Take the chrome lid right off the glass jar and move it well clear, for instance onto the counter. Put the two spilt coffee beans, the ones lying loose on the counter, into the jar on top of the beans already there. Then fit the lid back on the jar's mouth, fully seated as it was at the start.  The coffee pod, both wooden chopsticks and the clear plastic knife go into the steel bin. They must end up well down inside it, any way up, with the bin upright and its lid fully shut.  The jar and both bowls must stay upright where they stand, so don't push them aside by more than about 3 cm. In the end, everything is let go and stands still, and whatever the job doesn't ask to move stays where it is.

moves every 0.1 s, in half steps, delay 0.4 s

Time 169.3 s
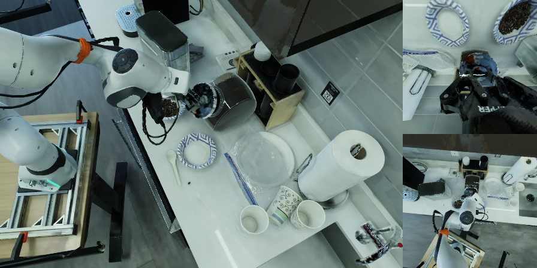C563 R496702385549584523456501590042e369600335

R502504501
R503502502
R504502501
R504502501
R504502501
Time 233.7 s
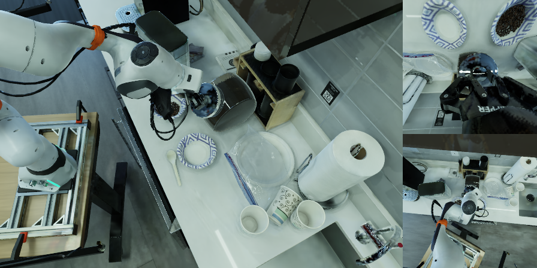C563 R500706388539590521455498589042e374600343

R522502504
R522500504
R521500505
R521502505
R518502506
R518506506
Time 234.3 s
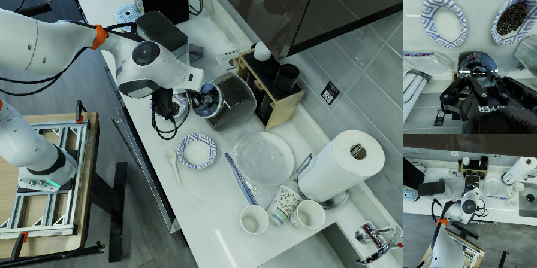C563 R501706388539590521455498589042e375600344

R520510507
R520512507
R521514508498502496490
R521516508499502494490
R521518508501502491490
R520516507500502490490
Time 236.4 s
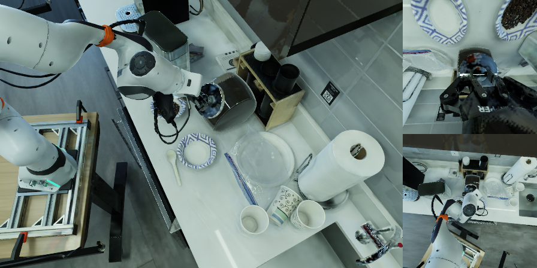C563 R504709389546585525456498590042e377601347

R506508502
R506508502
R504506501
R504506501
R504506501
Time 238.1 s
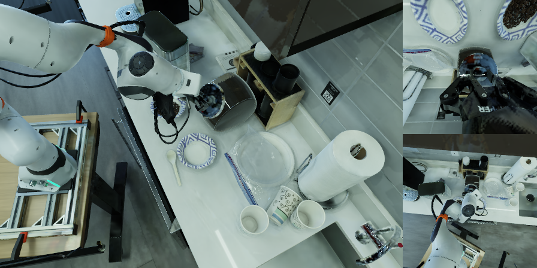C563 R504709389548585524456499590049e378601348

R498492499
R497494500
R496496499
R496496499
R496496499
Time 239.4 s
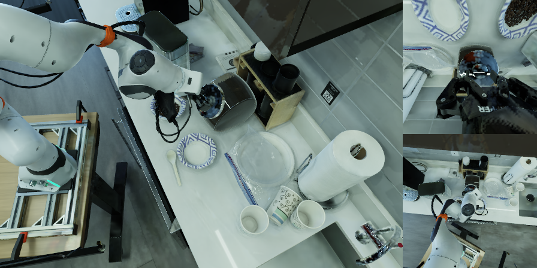C563 R505706389549584523456502590061e375601346

R459486485500502507500
R471508489497502508500
R480516493497502508500
R486516492495504506500
R488514493495504506500
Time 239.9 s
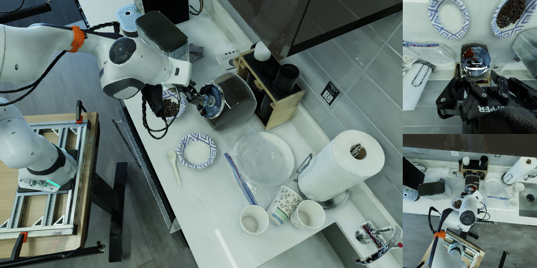C563 R497691386550583526455500589061e364599335

R490512493496504505500
R494506495
R497502498
hold
hold
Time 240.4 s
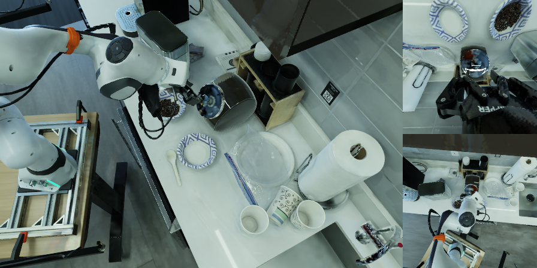C563 R495693385548584524456500590061e363599334

hold
hold
hold
hold
hold
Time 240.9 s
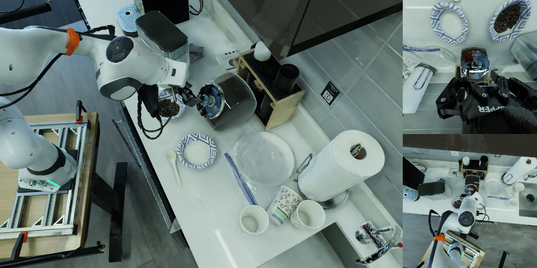C563 R495693385548585523456500590061e362599334

hold
hold
hold
hold
hold
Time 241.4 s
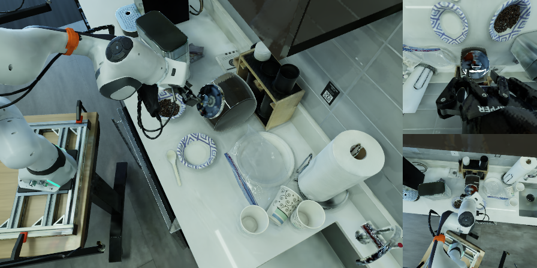C563 R495693385548585523456500590061e362599333

hold
hold
hold
hold
hold
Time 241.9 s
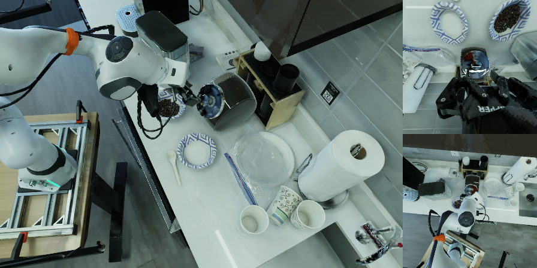C563 R495693385548585523456500590061e362599333

done
